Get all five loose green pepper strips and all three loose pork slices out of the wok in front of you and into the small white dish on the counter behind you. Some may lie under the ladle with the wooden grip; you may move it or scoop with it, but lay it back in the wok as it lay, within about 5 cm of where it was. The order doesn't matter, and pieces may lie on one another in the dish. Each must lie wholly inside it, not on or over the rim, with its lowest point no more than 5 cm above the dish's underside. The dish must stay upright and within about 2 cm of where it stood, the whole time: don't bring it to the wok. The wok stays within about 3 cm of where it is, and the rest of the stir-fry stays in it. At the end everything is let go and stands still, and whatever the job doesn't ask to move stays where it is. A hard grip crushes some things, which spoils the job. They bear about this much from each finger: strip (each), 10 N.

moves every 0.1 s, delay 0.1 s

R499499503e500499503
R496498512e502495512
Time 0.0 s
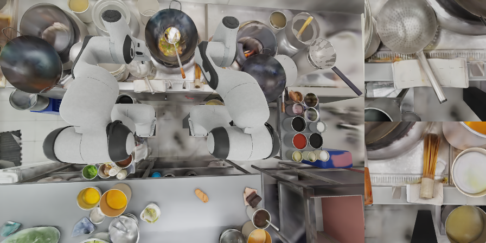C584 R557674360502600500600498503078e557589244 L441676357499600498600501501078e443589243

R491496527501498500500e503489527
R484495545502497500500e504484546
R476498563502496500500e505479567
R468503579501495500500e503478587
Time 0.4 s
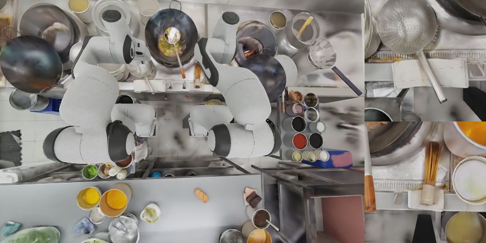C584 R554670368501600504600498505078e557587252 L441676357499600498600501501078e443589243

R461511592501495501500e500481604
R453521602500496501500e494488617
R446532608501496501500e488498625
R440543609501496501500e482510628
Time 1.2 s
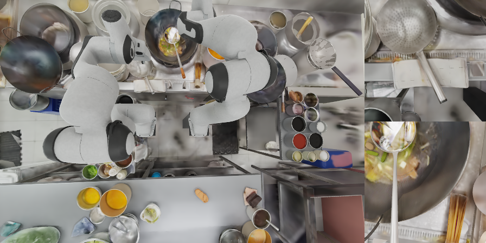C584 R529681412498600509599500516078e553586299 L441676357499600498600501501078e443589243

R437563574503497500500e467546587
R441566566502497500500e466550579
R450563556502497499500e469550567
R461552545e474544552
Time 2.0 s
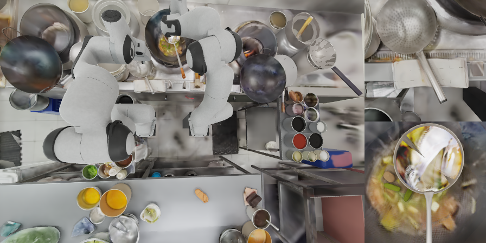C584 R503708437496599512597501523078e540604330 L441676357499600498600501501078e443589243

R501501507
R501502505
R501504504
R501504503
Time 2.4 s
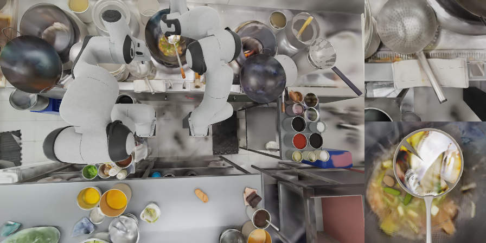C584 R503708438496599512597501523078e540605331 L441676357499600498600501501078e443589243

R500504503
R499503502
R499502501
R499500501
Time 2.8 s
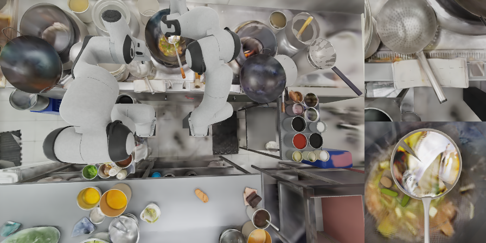C584 R503709439497599513597500523078e539606331 L441676357499600498600501501078e443589243

hold
hold
hold
hold
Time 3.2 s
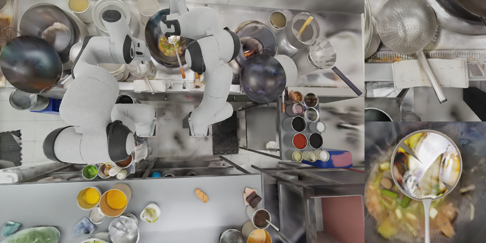C584 R503709439497599513597500522078e539606332 L441676357499600498600501501078e443589243

hold
R501515498499500499460 L500500500500500500460
R501530497497500499460 L500500500500500500460
R502544496496500499470 L500500500500500500472
R501540498497500499492 L500500500500500500494
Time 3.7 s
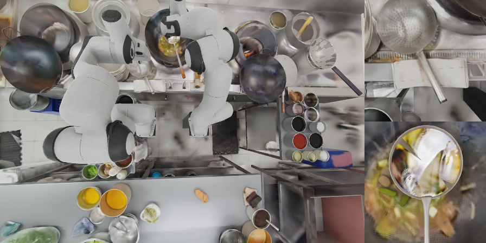C584 R503712438497599512597500522031e539607333 L441676357499600498600501501032e443589243

R501542499497500499511 L500500500500500500510
R501542500496500500500
R501543501496500500500
R500536502497500500500
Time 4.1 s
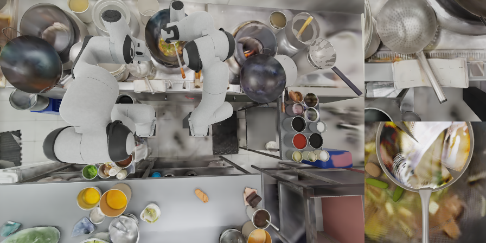C584 R504727437499600507597499522031e537613338 L441676357499600498600501501034e443589243

R500533503
R500528504
R500524504
R500521503
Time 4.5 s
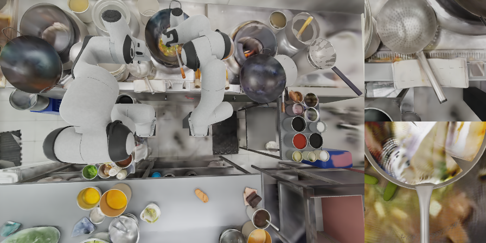C584 R504735436500600505597499522031e536618341 L441676357499600498600501501034e443589243

R500518503
R500514503
R500512503
R500510503
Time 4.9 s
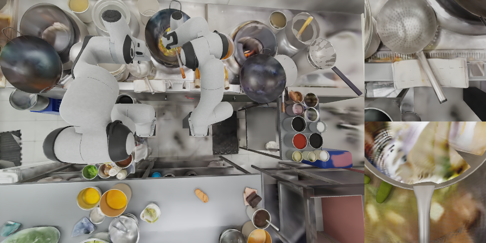C584 R504741436500600505597499522031e535621343 L441676357499600498600501501034e443589243

R500510502
R500510502
R500508502
R500506502
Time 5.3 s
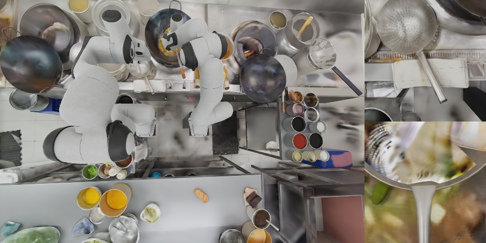C584 R504744436500600505597499522031e535623344 L441676357499600498600501501034e443589243

R500503503
R500501503
R500500502
hold
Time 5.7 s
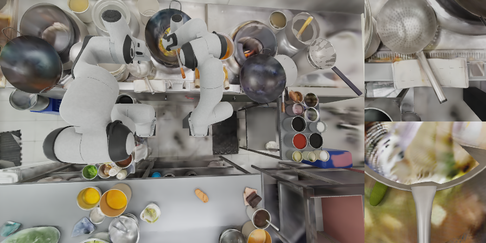C584 R504744437500600505597499522031e535624344 L441676357499600498600501501034e443589243

hold
hold
R501501501499500501469
R501501501499500501469
R500500500499500501484
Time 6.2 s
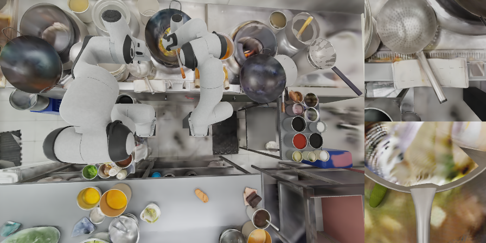C584 R504744437499600506597499522011e535624345 L441676357499600498600501501034e443589243

R500500500499500501490
R500500500499500501490
R500500500499500501490
R500493500
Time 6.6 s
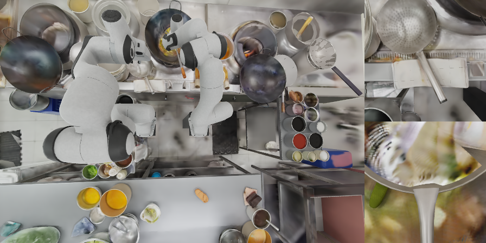C584 R504744437499600506598500522011e535624345 L441676357499600498600501501034e443589243

R500486500
R500476499 L506504513
R500468499 L513508526
R499460497 L519513538501500500500
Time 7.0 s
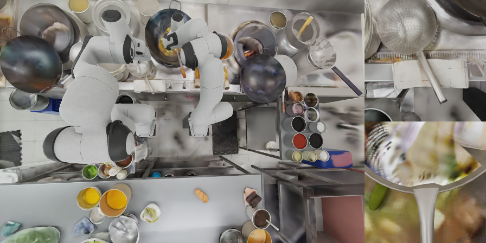C584 R504744438499600506598500521011e535624345 L441676358499600499600501501034e443589244

R498462496 L519514534
R498454494 L522516538
R499448493 L523517541
R500441491 L525517546500498498500
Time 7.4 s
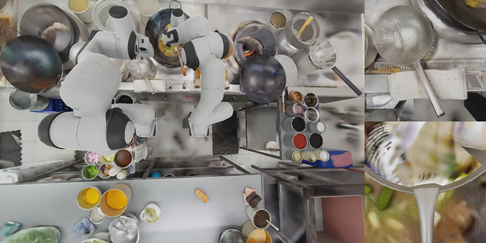C584 R504736439499600506598500521011e536620343 L445679367497600501600503499034e443585254

R500449490 L521514538
R506448488 L522516539
R511450486 L522516540
R516448485499499500490 L525517545
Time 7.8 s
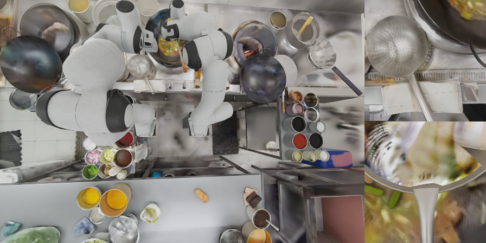C584 R505723440499600506598500521011e538614339 L451683378498600502600502500034e444583269

R514456485 L521515537
R522460484499501500490 L522516539500498499500
R529464482499502500490 L523517541
R537466481498503500490 L525518545
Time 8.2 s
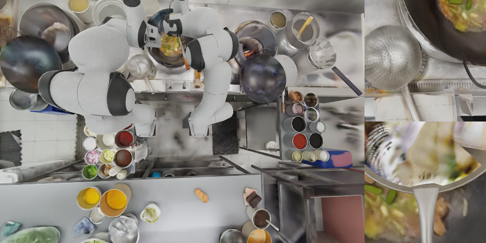C584 R510714440499600506598500519011e541609335 L456686389499600502600501500034e445583281

R531471482 L520515537
R535476481499502499490 L521517538
R537480481499502499490 L521518540500499500500
R541483480499503499490 L523519545
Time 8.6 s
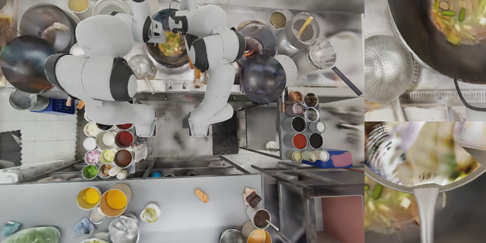C584 R521710439499600505599500516011e545605333 L462689398500600502600500500034e446584292

R533484482 L519517537
R535484482500502500490 L520519538501499501500
R537484483500502500490 L522521540
R541484482501503501490 L525522543
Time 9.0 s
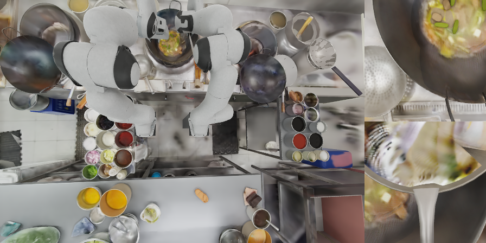C584 R532710438500600504599500512011e548603331 L467693408500600503600500500034e447587303

R533485484 L521519536
R534485484501502500490 L522521537501499501500
R535485485502503500490 L524522538
R539485485502503500490 L527524541
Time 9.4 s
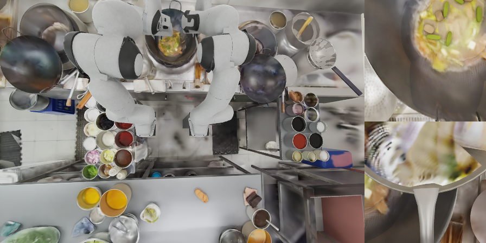C584 R544709436500600503600500508011e552602330 L473697417500600504600500500034e448591313

R531486486502502500490 L522520534
R533486486502502501490 L524523534502499501500
R535486486502503501490 L526525534
R537486486502503501490 L528526535
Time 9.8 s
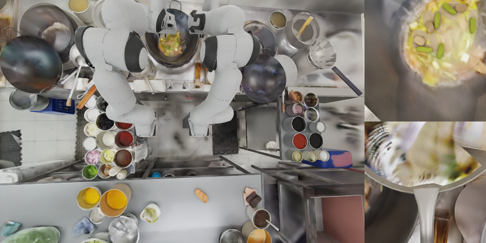C584 R554708435500600503600500505011e554601329 L479702425500600505600500500034e450596320

R531486486502502500490 L525523530
R528486487503502500490 L522522528
R522486487 L518520526
R518486488502501500490 L516518523
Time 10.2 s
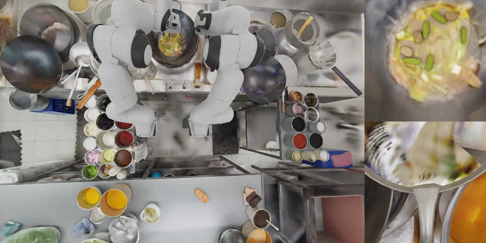C584 R565708434500600503600500501011e557600328 L486707432501600505600499500034e453602328

R515486488 L514516521501499501500
R513487489 L512514517
R510487489502500501490 L509512515
R508487489 L508510513
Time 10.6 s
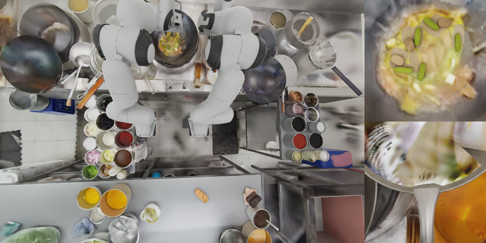C584 R571708433501600503600500499011e559600328 L490711437501600506600499500034e455607333

R507487489 L507509512
R507487490502500500490 L507509511
R507487490 L506510510
R505487490 L505509508
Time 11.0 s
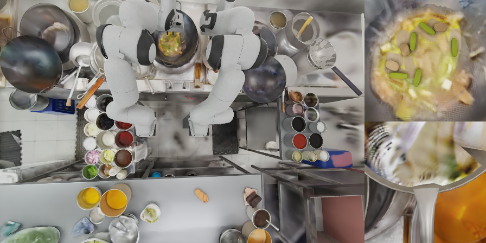C584 R574708433500600503600500498011e559600327 L492712439502600507600498500034e456609335

R502487490 L503507506
R500487491 L501506504
R498487491 L500504503
R498487491 L499504502
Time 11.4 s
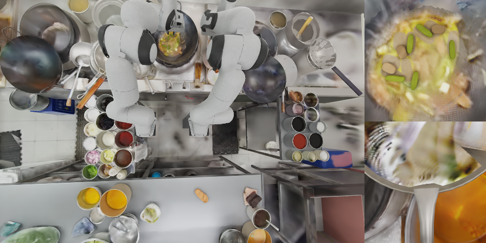C584 R575708433500600503600500498011e560600327 L493713440502600507600498500034e456610336

R498487491 L499504502
R498488491 L499504501
R498491493 L500503501
R498495496
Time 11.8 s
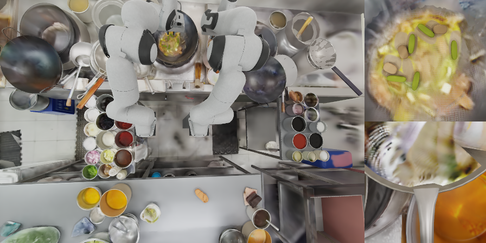C584 R575705431500600505600500499011e560598325 L493713441500600507600500501034e456611336

R498499498
R499502501
R499504502
R500503503
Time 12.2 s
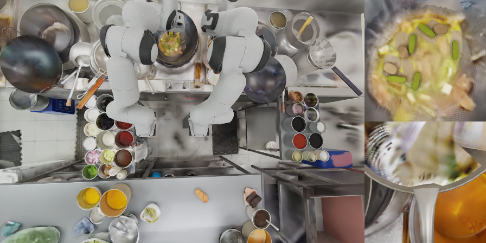C584 R574704430500600505600500499011e559596323 L493714441500600506600500501034e457611337

R501502504
R501502504
R501502504
R501502504
R501502504
R501502504
R501501504
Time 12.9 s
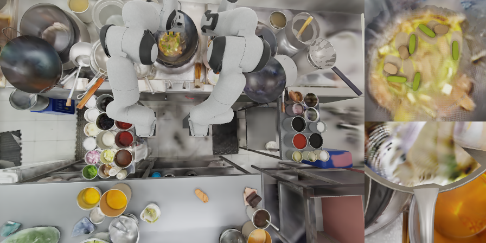C584 R574704430500600505600500499011e559597324 L493714441500600506600500501034e457611337

R500500503
hold
hold
hold
